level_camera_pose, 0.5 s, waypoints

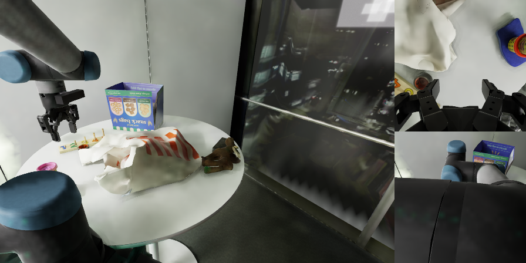R -464 326 627, 0 100 0, -21 0 -98, 64. Camera 474, 1 43 90, 100 -3 0
R384582407500600500479500402064

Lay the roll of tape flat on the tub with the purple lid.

R378604435500600500445500416064
